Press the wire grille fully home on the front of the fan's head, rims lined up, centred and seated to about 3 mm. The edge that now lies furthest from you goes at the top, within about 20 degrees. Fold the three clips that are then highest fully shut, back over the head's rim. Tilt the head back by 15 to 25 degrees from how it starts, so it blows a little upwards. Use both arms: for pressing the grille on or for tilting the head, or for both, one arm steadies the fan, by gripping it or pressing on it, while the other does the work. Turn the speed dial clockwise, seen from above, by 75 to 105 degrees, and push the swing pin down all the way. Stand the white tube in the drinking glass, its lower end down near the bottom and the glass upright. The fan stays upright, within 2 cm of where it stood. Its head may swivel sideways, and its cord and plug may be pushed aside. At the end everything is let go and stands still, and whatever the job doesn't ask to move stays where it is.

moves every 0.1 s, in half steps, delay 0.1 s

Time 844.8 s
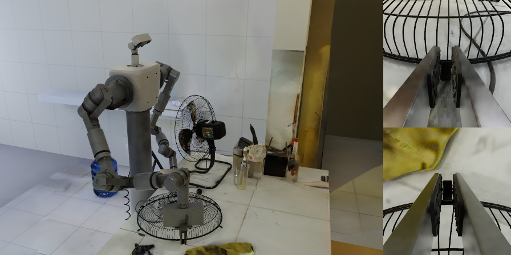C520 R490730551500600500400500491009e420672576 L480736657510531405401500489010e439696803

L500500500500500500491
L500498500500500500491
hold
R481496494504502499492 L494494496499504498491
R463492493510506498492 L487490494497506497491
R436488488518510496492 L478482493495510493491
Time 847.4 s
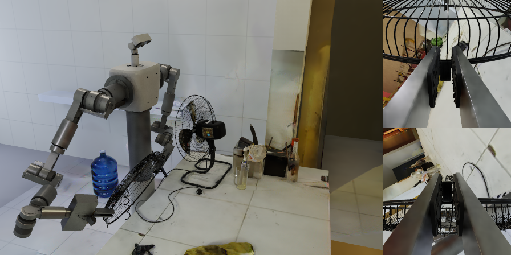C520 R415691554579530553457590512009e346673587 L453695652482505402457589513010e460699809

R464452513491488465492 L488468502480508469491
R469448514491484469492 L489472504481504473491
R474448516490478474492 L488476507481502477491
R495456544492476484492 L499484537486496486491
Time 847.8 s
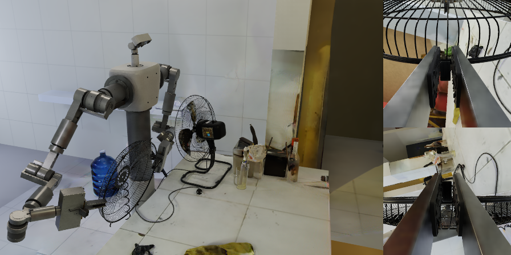C520 R408681557577516562481598499009e345672586 L449689653477495403480598499010e462699812

R515466573495478493492e498516524 L513494568492490497491
R523478583496484495492e490522542 L520500580494486496491
R524484585497488497492 L522502581495486498491
R527486584497488497492 L525502583496488500491
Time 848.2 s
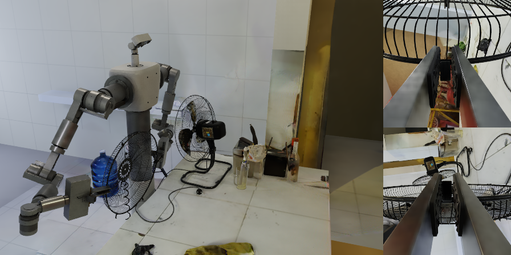C520 R412674574569515571486599493010e346675591 L453688669486490402484598492010e460699826

R528486586497490499492 L525504584498488501491
R528486586497492499492e489516549 L525504583498488501491
R528488586497490499492e487512544 L527504582496488501491
R528488586498490501492 L525504583496490501491
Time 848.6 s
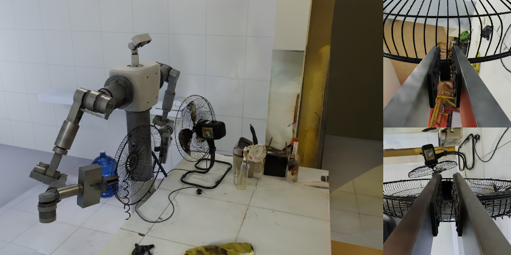C520 R418672593563517576487599489010e346681601 L459688687495488401485598489010e460696845

R530488585498490501492 L527504582494490502491
R530486585497488503492 L527502582494490500491
R527484584498486505492 L524498587495492498491
R527482584500484506492 L524502581497494503491
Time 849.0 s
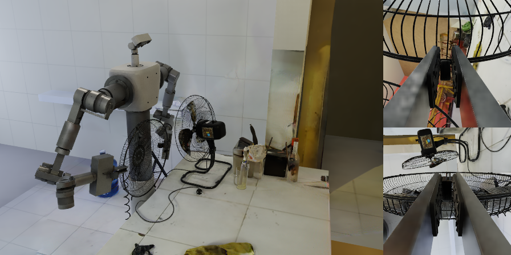C520 R424669611556520581487598485010e348684607 L464689705503485401484598485010e460690861

R529480583501482508492 L527502577496494506491e498466567
R529478583500480513492 L526502576497494510491e492464563
R528476581501480515492 L524502574497496510491
R527478582501480515492 L526502574498498511491
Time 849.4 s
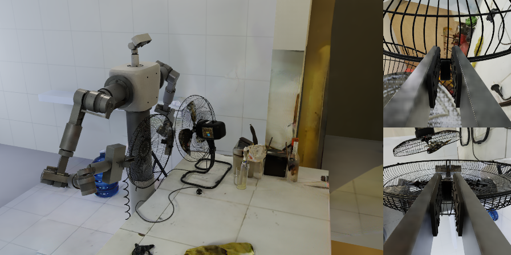C520 R430664629541524588481597483010e355687607 L470689721508483402479596482010e462682876

R527480584501482515492 L526502574500498511491e503458559
R528482586502484512492 L528500575499500509491e501454559
R527484584504486509492 L530498579498502507491
R527492584504492505492 L536494578500504500491
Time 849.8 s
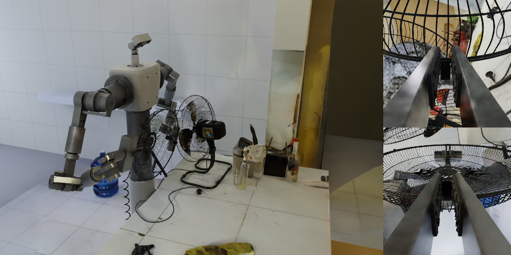C520 R436660648527525593474595482009e365690607 L477689738509483402473594481010e467672888

R527498584504494499492 L542490578501506497491e538438554
R527502582506496493492 L547486574502506493491e536436550
R526506580505498492492 L551484573502506489491
R528510575505498490492 L555480571501508487491
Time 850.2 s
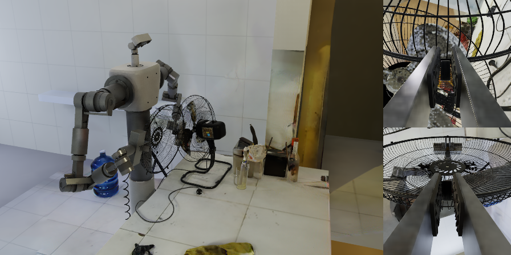C520 R442661665526522594479596483010e371694618 L487686754504484401477596483010e478658899

R530512574506500487492 L556476569503508484491
R533514571508502486492 L553474568504508483491e556420530
R534516568508504486492 L553474568505508485491e552416525
R539522562507512485492 L552472564506510483491
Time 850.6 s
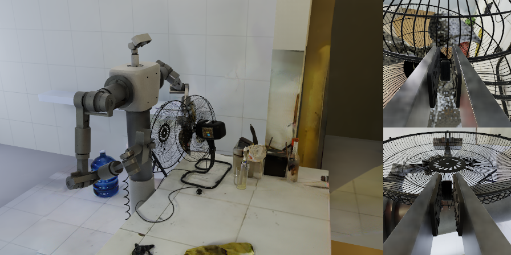C520 R449665681529515595492599487010e370695637 L499681769496486401489599487010e493639905

R542526559508516482492 L555466561507512480491
R546530555512518481492 L557462560509512479491
R549532552514520480492 L556460558511510479491
R556534545516524481492 L559458548513510478491
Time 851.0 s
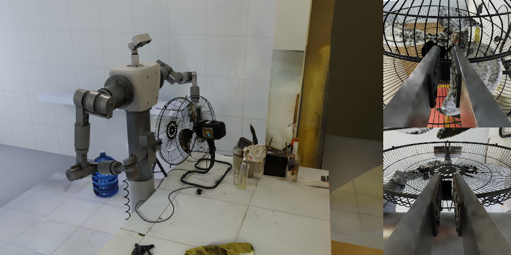C520 R460671693543502590508599494009e363691657 L512673782486494401506600493010e508616905

R564534538518526480492 L564456538515510477491
R563528525517524483492e491478555 L560460524512508481491
R561524513517524487492e497486533 L555466511511506485491
R540514504511516494492 L540478500507504491491
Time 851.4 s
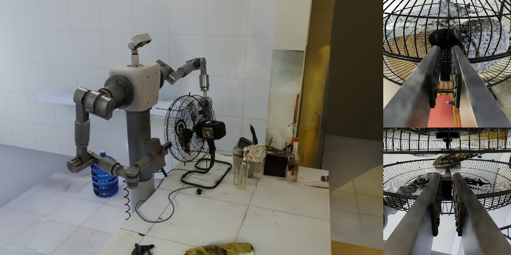C520 R473678698558484580523597502010e360686672 L525664788480506402520598502010e520594900

R523504498506510498492 L526488495e488502509
R512502498504504500492 L511496496e487510511
Re494504489 L504496499
Re493504488
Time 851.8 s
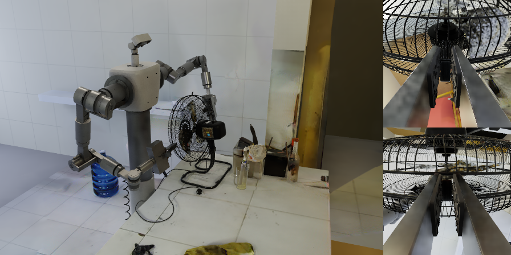C520 R477679698561482577525597503010e360685674 L529663787480508402522597503010e520591900

hold
hold
hold
hold
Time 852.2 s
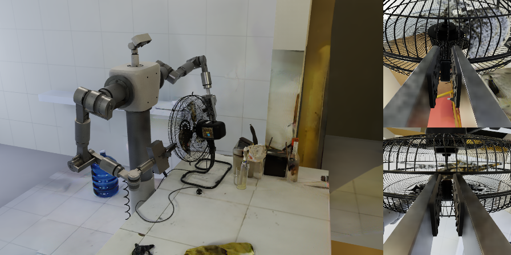C520 R476679698561482577524597504010e359685673 L528663787480508402522598503010e520591900

hold
R503498497501502502492 L501498497
R504494494 L504496494
R508492493503504501492 L505490490
R513490489505508502492e487502488 L508488486502502499491
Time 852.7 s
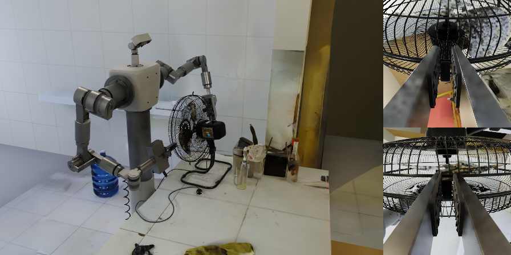C520 R477678697563482576523597504010e359686672 L529662786480508402521598503010e520591900

R515492488e488508475 L510492488
R510498492 L509496490
R509498495 L508496493
R505498496 L505498496
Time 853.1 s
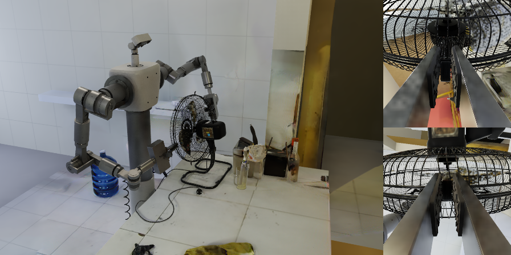C520 R480677695565481574522597505009e358686670 L532661784480509403521598504010e519592900

hold
Re497504486
Re497504486
hold
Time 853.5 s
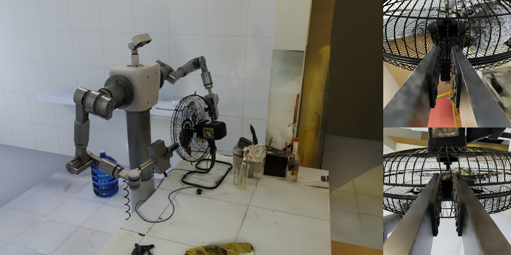C520 R480677695565481574522597505009e358687669 L531661784479509403521598504010e519593901

hold
hold
hold
R503500501497498499492 L499498498
R504500500 L501500497
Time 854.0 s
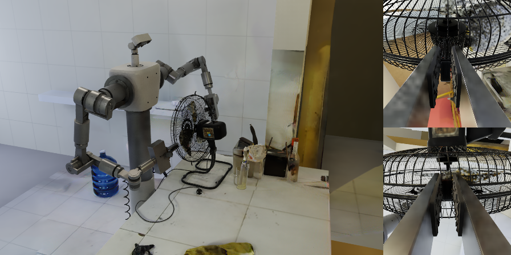C520 R480677695564482574522597505009e358687668 L532661784479509403521598504010e518593901

hold
hold
hold
hold
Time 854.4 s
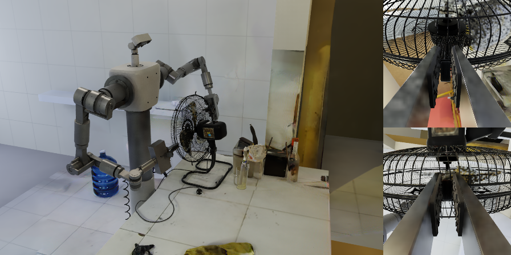C520 R480677695564482575522597504009e359688668 L532661784480509402521598504010e518594901

R500502500 L497500499500498500491e504494499
R501504502499502498492 L499502498e502498499
hold
hold
hold
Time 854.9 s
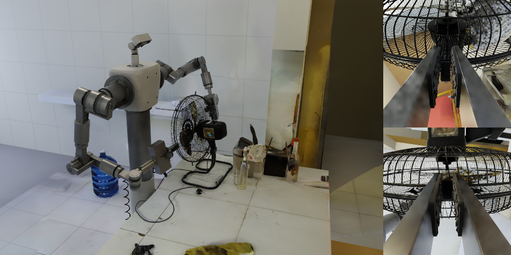C520 R480678695565482574523597504009e358687668 L532661783481508402522597504010e518594901

hold
R499500498
R500500496 L499500498
hold
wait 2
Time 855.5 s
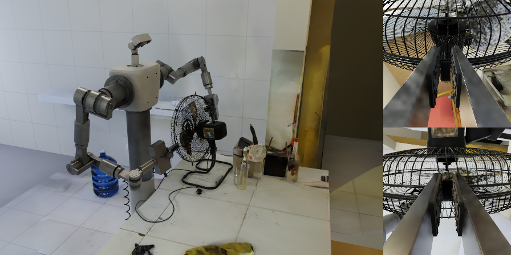C520 R481678694565482574523597504009e359687668 L532661783481509402522597504010e518595901

hold
L500502500501502502491
L502504499
hold
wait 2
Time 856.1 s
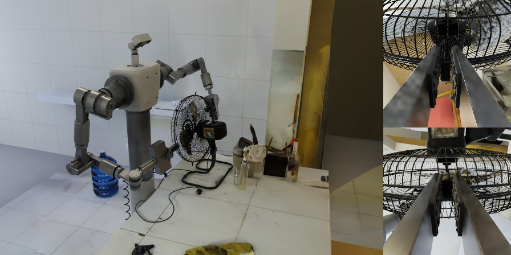C520 R481678694565482574523597504009e359688667 L533662783480508402522598504010e517597902

hold
R504502499 L501500497
R507502495 L505500496
R503500497 L503500497
Re500504489
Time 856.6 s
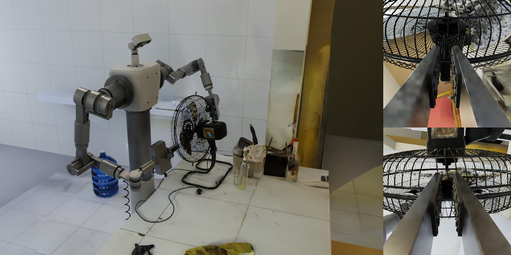C520 R481678694565482574523597504009e359688667 L533662783480508402522598504010e516598903

Re500504489
hold
hold
hold
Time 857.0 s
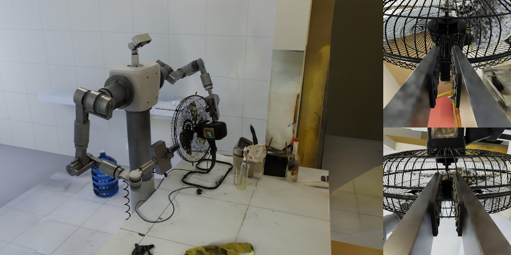C520 R481678694565482574523597504009e359688666 L533661783480508402522598504010e516598903

R498500501500498500492 L497502503
R495502504 L494502507499500503491
R497502503 L497500503
hold
hold
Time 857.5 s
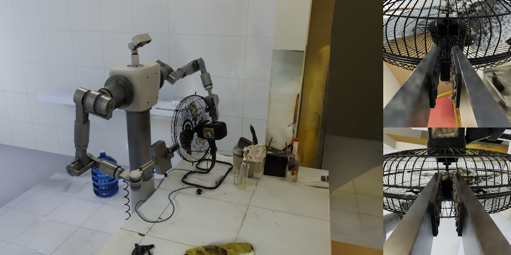C520 R481678694564481574523597504009e358688666 L532661783480508402522598503010e517596902

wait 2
R498500501501502502492 Le509486495
L498500501503498501491e512480491
L496502501
L504496499
hold
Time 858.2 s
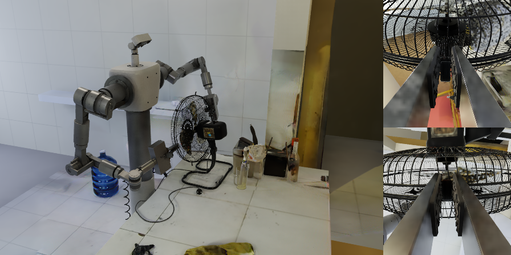C520 R480678694565482574522597505009e358688666 L532662783481508402521598504010e518594901

hold
hold
hold
L502498499499502498491
R500498500 L504498499
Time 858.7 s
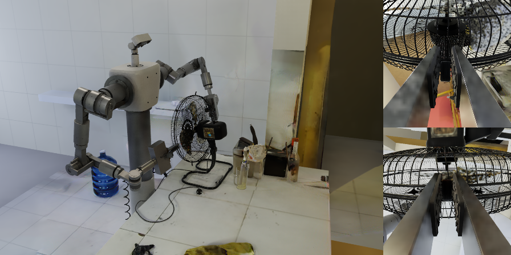C520 R480678694565482574522597504009e358688666 L532662783480508402521598504010e517595902

R502500499
hold
hold
hold
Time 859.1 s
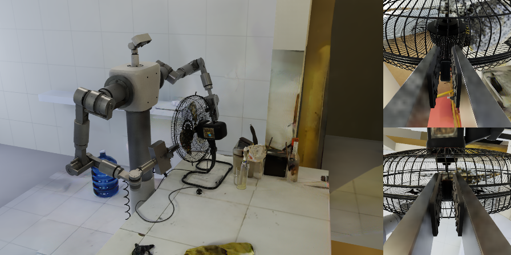C520 R481678694565482574522597504009e358688666 L532662783480508402521598504010e517597902

R500498500 L501498497
R502498499499500498492 L500498496501500497491
hold
Le495506504
Le493510505
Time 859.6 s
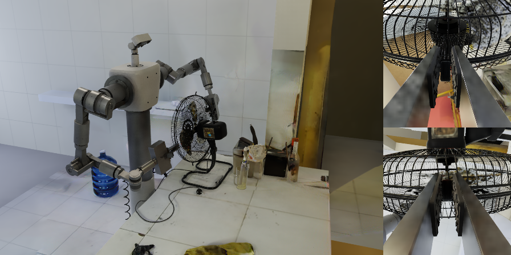C520 R481678694565482574523597504009e358688666 L533661783480509402522598504010e517596902

L502498499
hold
hold
hold
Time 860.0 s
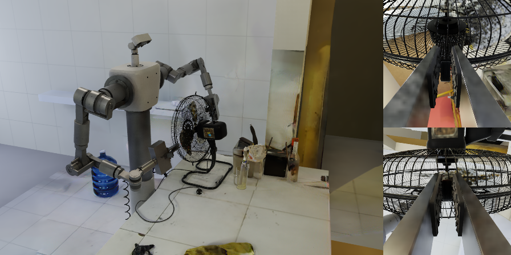C520 R481678694565482574523597504009e358688666 L533661783480509402522597504010e516597903

L504498499
R502502499 L506498498
hold
Le493514505
Le495512504
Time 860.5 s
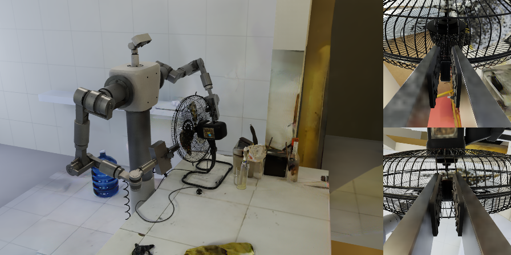C520 R481678694565481574523597504009e359688666 L533662783480509402522597504010e516598903

L504496499e494512502
Le494512502
Le494512502
Le494512502
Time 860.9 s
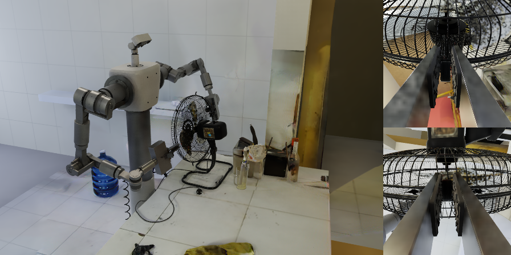C520 R481678694564481574523597504009e359688666 L533661783480509402522597504010e516598903

Le494512502
Le494510502
R501500497501500502492 L499502498498500501491e495516504
R500500496 L499504496e493522505
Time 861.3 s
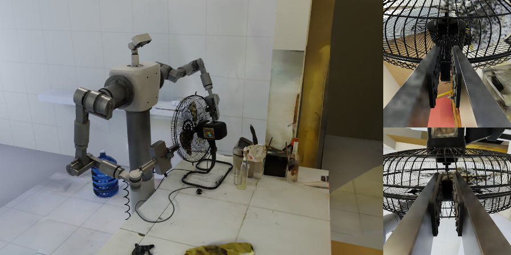C520 R481678694564482574523597504009e359688666 L533662783480509402522597504010e515598903

hold
hold
hold
hold
